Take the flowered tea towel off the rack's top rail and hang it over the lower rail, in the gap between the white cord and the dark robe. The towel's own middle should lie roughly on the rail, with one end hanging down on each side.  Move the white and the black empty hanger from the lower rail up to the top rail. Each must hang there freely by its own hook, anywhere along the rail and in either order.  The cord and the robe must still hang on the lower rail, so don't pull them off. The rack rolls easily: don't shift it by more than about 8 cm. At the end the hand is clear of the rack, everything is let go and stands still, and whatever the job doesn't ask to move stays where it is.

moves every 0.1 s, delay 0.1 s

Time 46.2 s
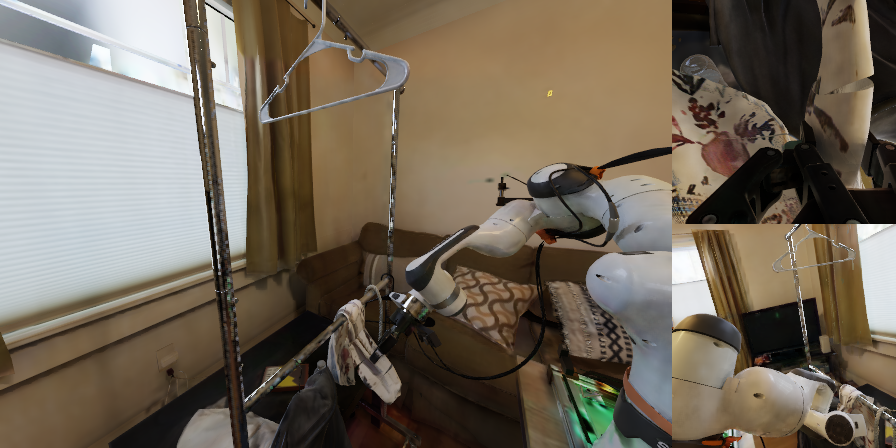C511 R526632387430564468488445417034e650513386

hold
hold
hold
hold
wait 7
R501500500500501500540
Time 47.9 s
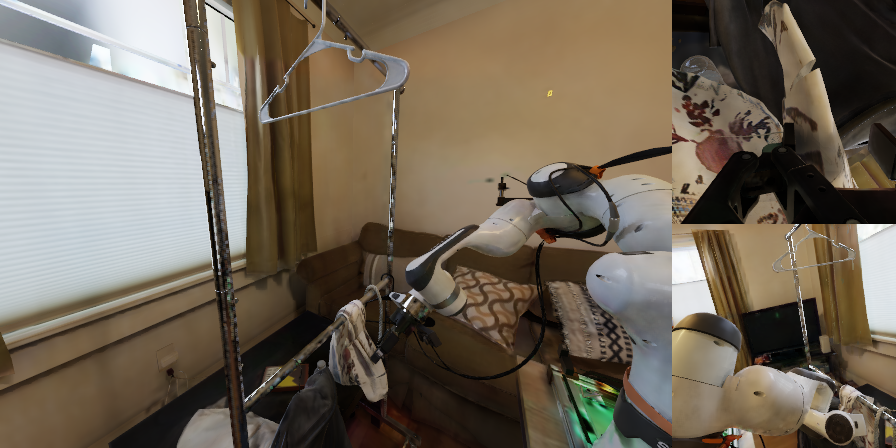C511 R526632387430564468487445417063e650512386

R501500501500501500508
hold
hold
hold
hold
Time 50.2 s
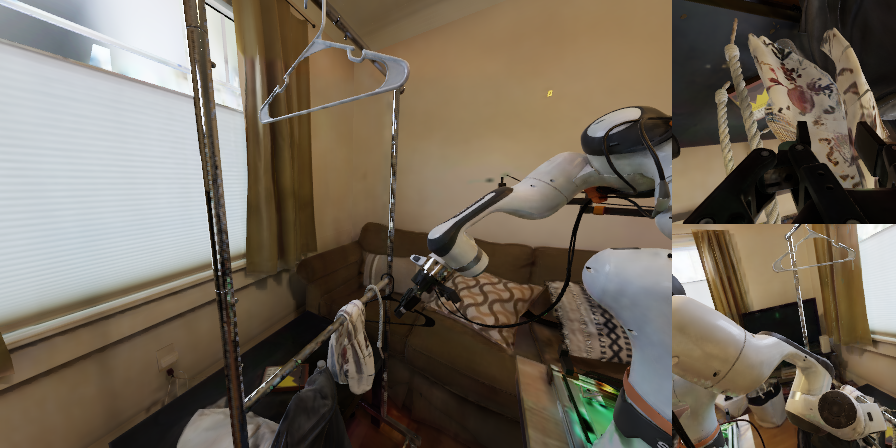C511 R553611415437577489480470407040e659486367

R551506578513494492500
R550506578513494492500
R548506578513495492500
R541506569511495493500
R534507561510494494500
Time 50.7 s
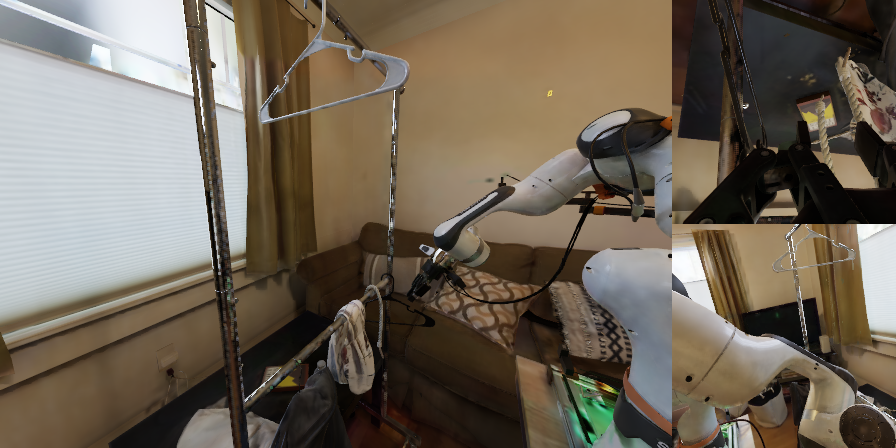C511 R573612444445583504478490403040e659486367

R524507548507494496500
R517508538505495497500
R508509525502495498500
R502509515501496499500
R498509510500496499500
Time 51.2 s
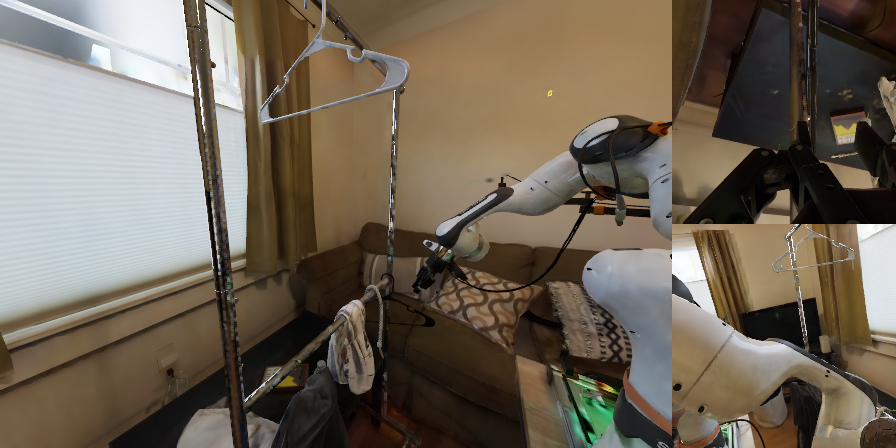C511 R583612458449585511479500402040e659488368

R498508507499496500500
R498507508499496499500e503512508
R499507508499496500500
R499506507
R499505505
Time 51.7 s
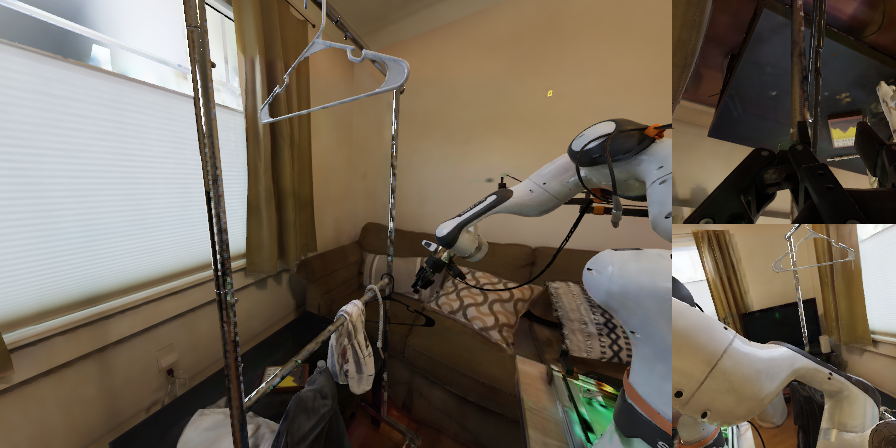C511 R582613459449586509483501401040e659489370

R499503503
hold
R499498500
R500497499
R500497498
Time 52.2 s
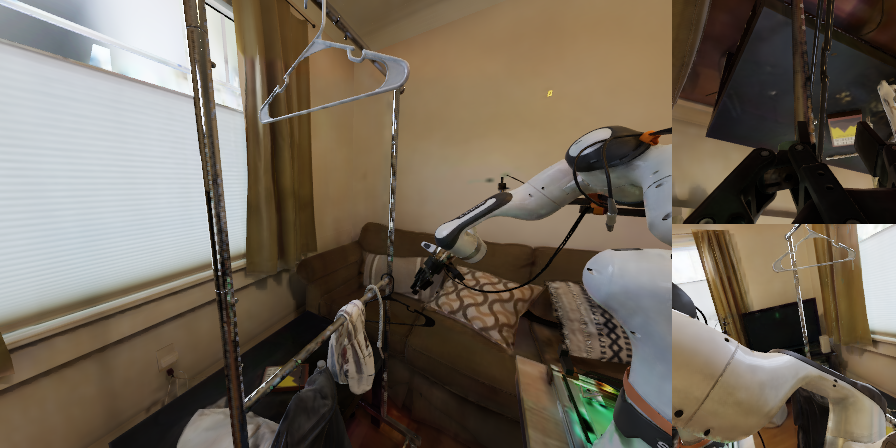C511 R582614460448585508483499401040e660492372

R501498498
R501498498
R501498498
R501498498
R501498498
R496506498
R490515498
R481529498
R475541500501499499500
R473544505
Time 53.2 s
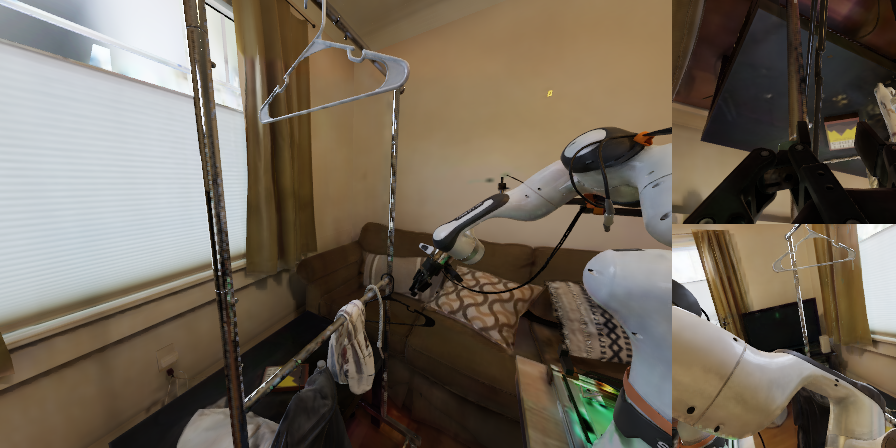C511 R580617458450586506484498401040e658493373

R473542509
R478538512502501502500
R482535513502502503500
R487527514503502503500
R491521513503502502500
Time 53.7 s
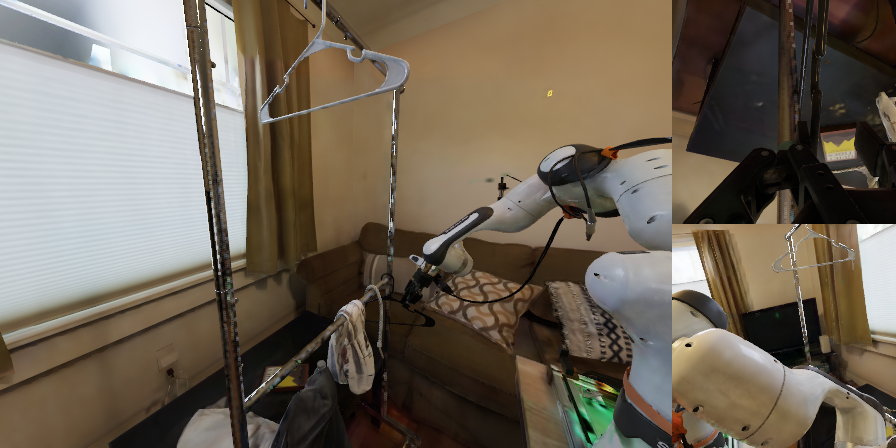C511 R571630457451587505486498401040e653500380

R494515512503502502500
R496511511503502502500
R497509510503502501460
R498508509503502501460
R498508509503502501462
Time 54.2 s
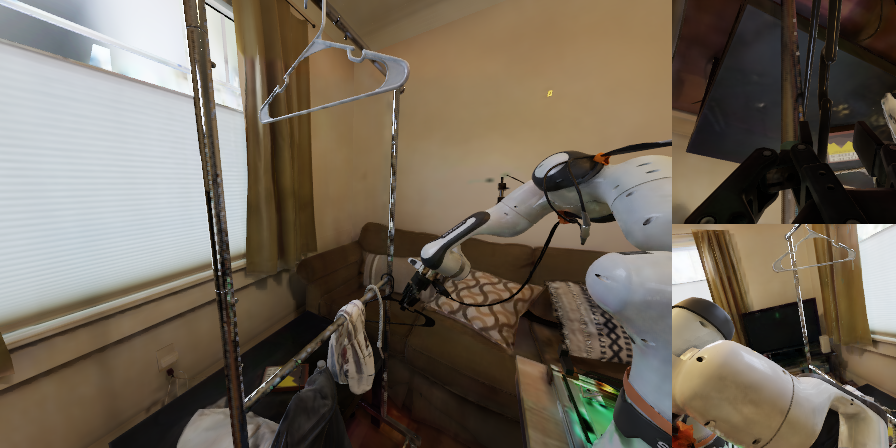C511 R570632458450586505486498401033e652503382

R497507508502502501471
R498507508502502501481
R498507507502501501490
R498506505501501501494
R500505502501500501494
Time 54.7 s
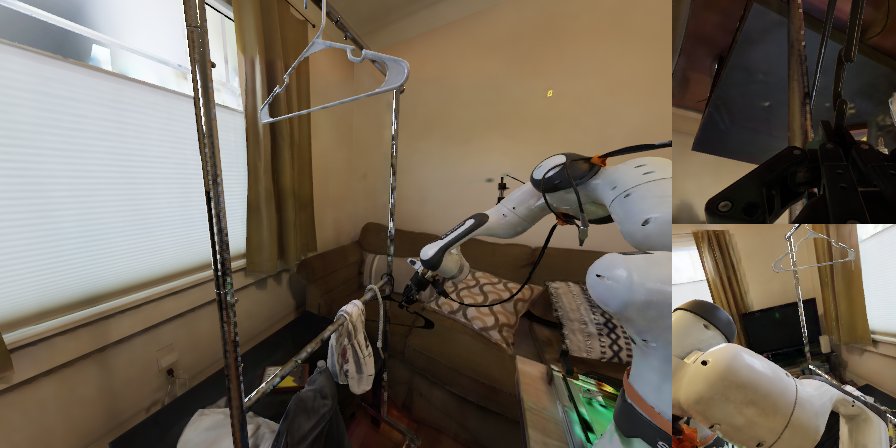C511 R569633460450586507485499401007e651504383

R501503501500500500494
R502502501
R502501500
R503501500
R503501500
R503501500
R502501500
R502500500
R502500500
hold
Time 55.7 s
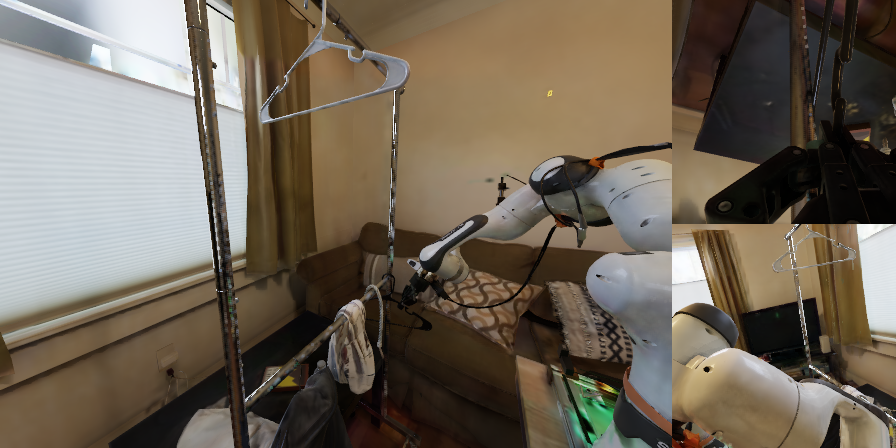C511 R569634461449586508484500401007e652506383

hold
hold
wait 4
R500500498
R500500498
R500500498
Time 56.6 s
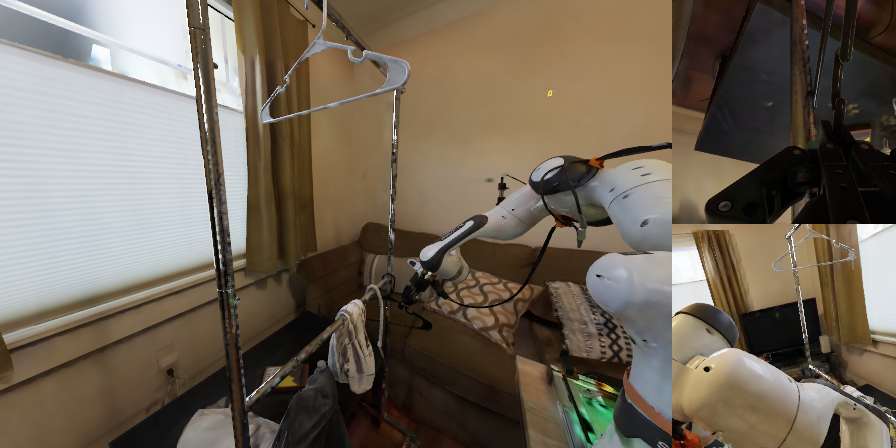C511 R569634461449586508484500401007e651506383

R500500498
R500500498
R500500498
R500500498
R500500498
R500500498
R500500498
R498490495500502500494
R497480492500504500494
R495467488500507500494
R493455485500510500494
R501451480500512500494
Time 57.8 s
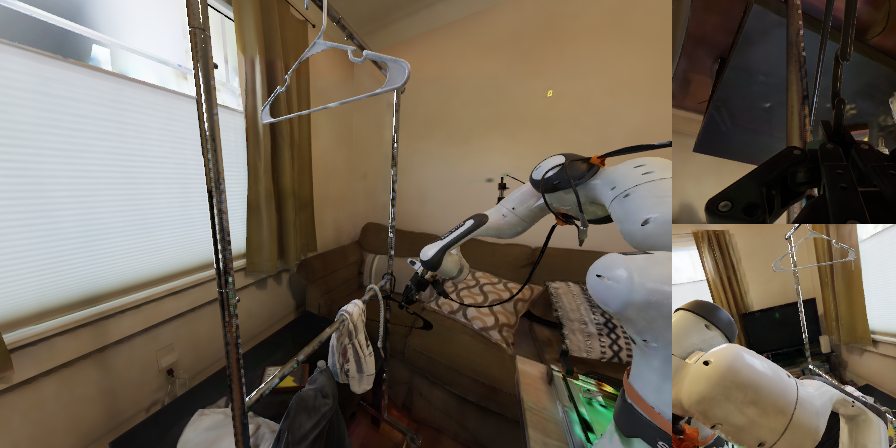C511 R569633460450586508483499401007e651503382

R511451476501512498494
R528460471500512496494
R540467468500511495494
R547466467499510492494
R549462468499509490494
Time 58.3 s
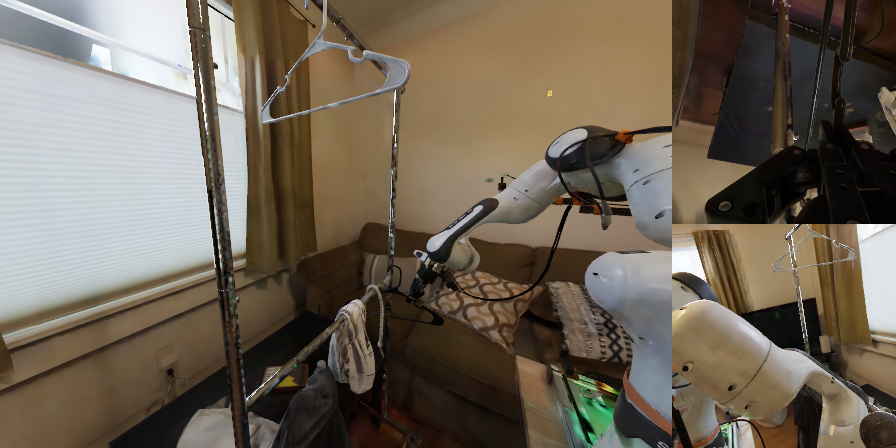C511 R577622453456589510474498403007e650489373

R550450469497507485494
R551441469495505481494
R552433469494505478494
R553430470494504476494
R549426470494504478494e446453423
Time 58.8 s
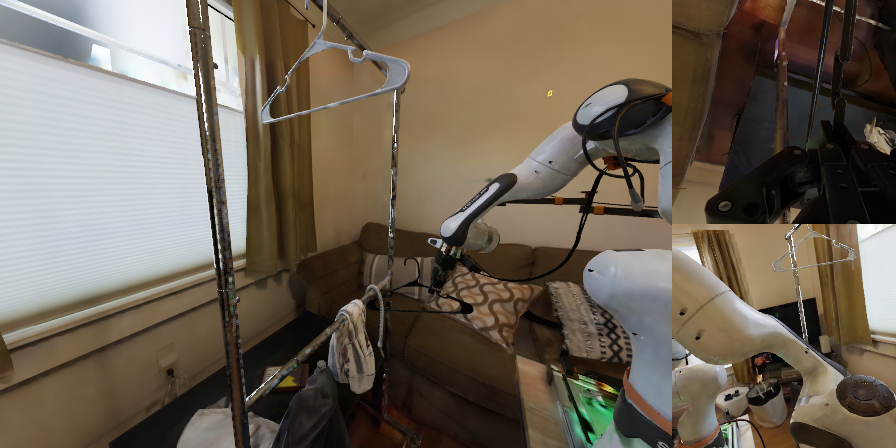C511 R597606445474596506471499404007e645472355

R543423472495504481494e440462425
R531417477497505486494
R520412483499503491494
R509406489500502495494
R503403492501501497494e434498446
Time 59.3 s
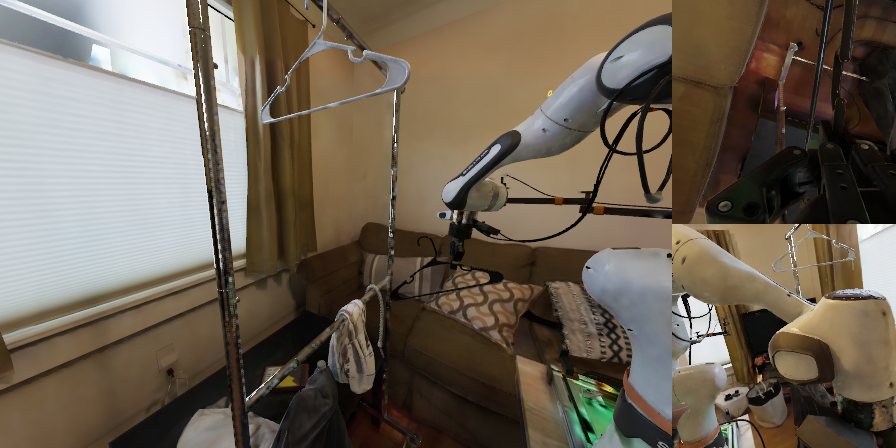C511 R611576439493600501468498405007e626459331

R499404493e443503455
R496406494502501501494
R483412489503503504494
R472416484504504507494
R458424477505505510494
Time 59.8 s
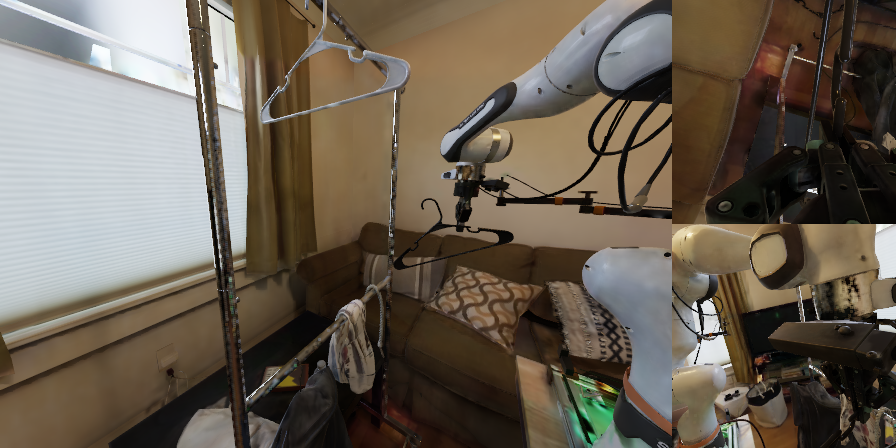C511 R611540435494600502467500406007e607460314

R447430472506506512494
R440434469507506513494
R438437468507508514494
R438437468507509514494
R438438469506510514494e478518464
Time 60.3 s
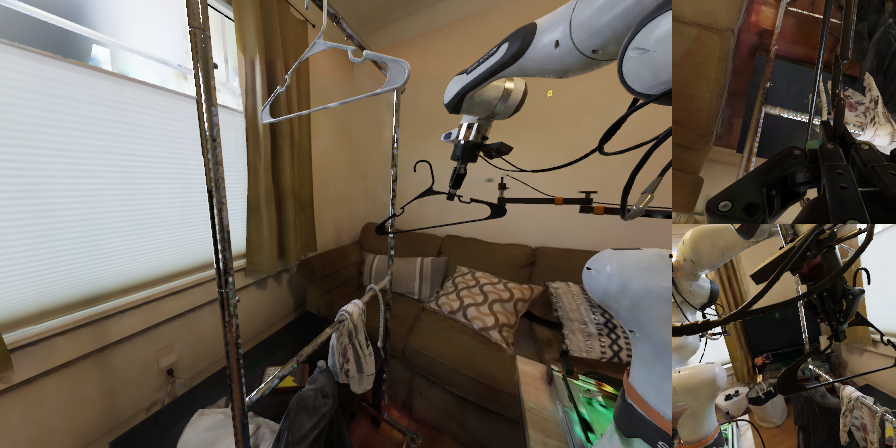C511 R592511424480597511462502407007e598464299

R439438470506510515494e480518468
R439438471506510515494
R440438471506510515494
R439437471505510515494
R439437472505510515494
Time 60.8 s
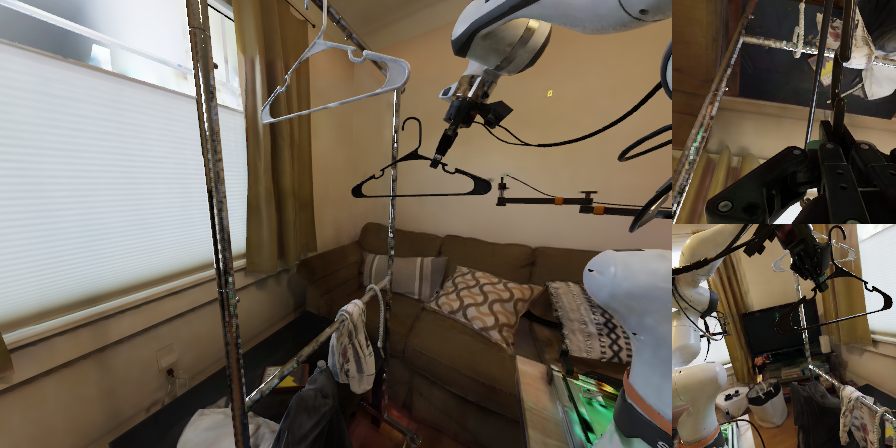C511 R570486410465591522454504411007e593470285

R439436473505510515494
R443432478504509514494
R447428482503508513494
R458422492501506510494
R467417501499504508494
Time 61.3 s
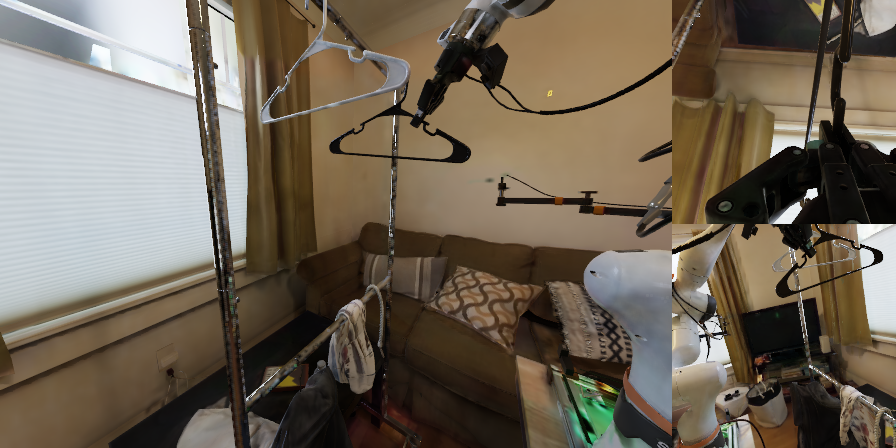C511 R550460398454582534445505416007e592473279

R477421509497502506494
R483426517496501505494
R488441520495500504494
R490453519495500503494
R492469515496499502494
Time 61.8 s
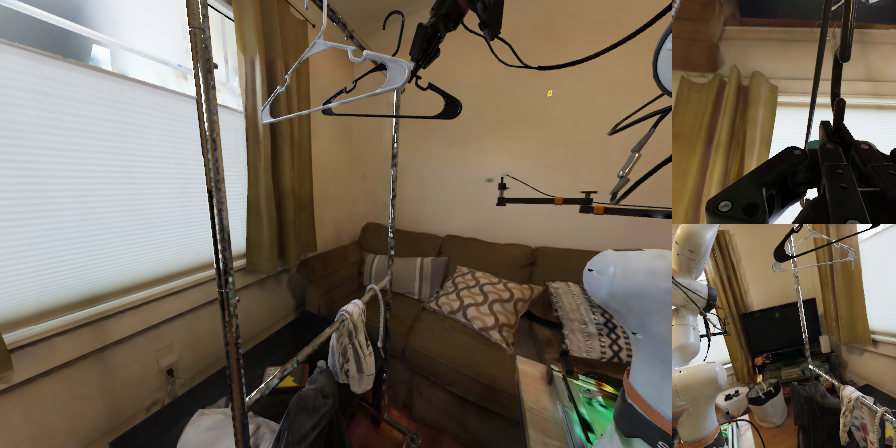C511 R544435397452579537443504418007e596467290

R492481510496500501494
R492489507497500501494
R491494506
R491497506
R491499506
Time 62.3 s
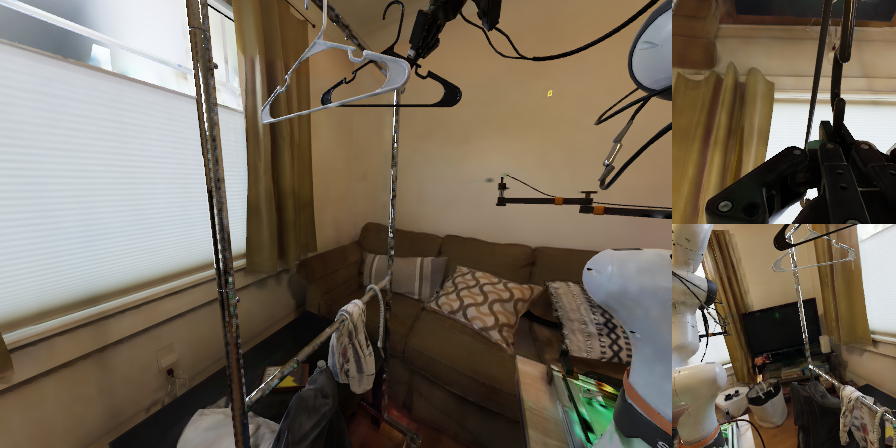C511 R544429398451580535444502417007e600463298

R493499506
R496499504
R499499502
hold
hold
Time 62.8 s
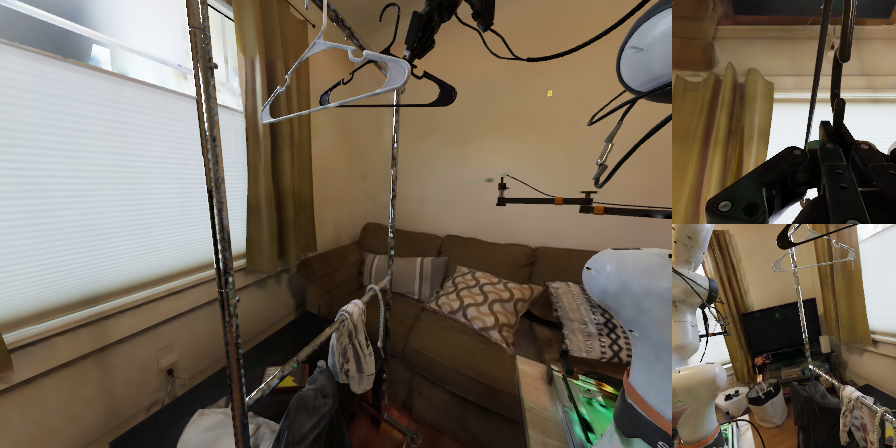C511 R542429400451580534443500418007e600462301

R499502499
R499502499
R499502499
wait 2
R490502507
R480502515
R469501525
R463498535502501502494
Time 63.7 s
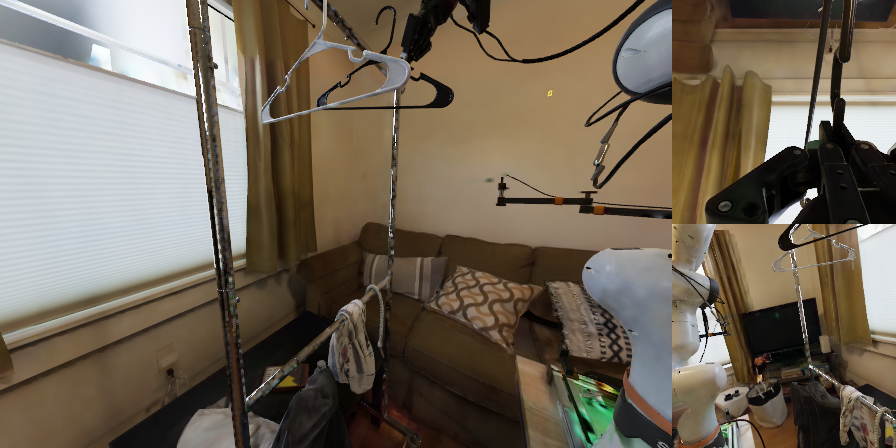C511 R539431401452581533443500418007e600462303

R466495534502500503494
R472492530502500504494
R478492523502499504494
R482494518501499503494
R489503511500500501494
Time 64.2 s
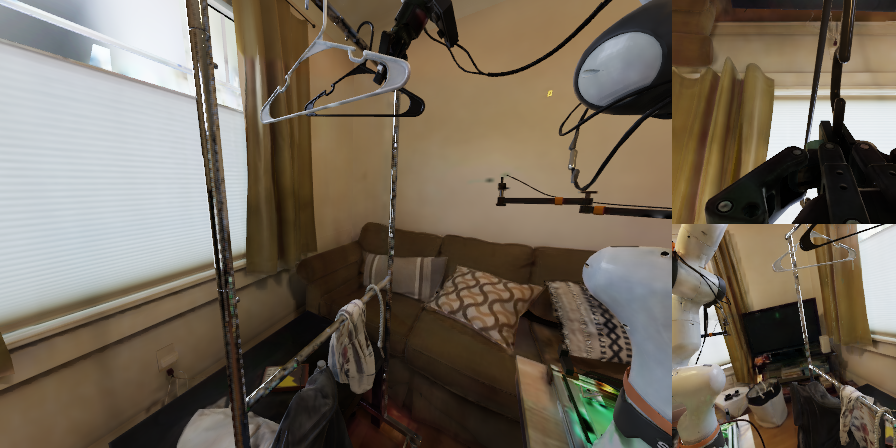C511 R527432411451580534443500418007e599462313

R495513507499500499494
R501518501498500497494
R505524498496500494493
R509526496495500492494
R512526495494500491493
